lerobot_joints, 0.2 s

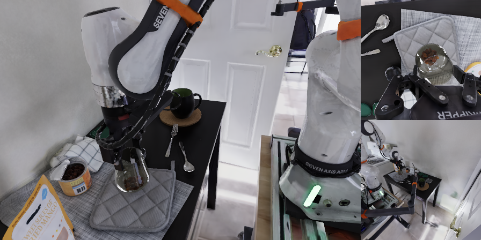R joints 14 3 0 -144 2 147 18, 449 125 140, -1 3 -100, 9 100 3, 74. Camera 168 501 541, 29 -79 -54, -95 -32 -4
{"j1.pos": 14.5, "j2.pos": 2.8, "j3.pos": 0.3, "j4.pos": -144.1, "j5.pos": 2.1, "j6.pos": 147.4, "j7.pos": 17.7, "grip.pos": 89}

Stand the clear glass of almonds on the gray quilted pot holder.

{"j1.pos": 15.2, "j2.pos": 5.8, "j3.pos": 0.2, "j4.pos": -145.2, "j5.pos": -0.9, "j6.pos": 151.7, "j7.pos": 21.9, "grip.pos": 41}
